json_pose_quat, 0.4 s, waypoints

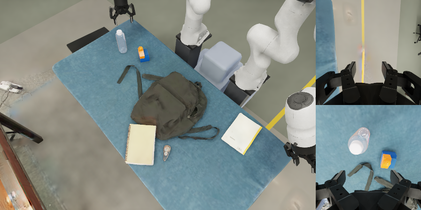R 402 -453 248, 17 23 -96, -93 37 -8, 85. L 375 691 285, 0 61 -79, 0 79 61, 50. Camera 907 426 1093, -30 -35 -89, -75 66 0
{"right": {"position": [0.402, -0.453, 0.248], "rotation": [0.135, -0.559, 0.817, 0.046], "gripper": 0.085}, "left": {"position": [0.375, 0.691, 0.285], "rotation": [0.002, -0.001, -0.946, -0.325], "gripper": 0.050}}

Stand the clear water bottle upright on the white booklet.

{"right": {"position": [0.410, -0.493, 0.248], "rotation": [0.098, -0.525, 0.844, 0.053]}, "left": {"position": [0.376, 0.691, 0.285], "rotation": [0.001, -0.002, -0.945, -0.326]}}
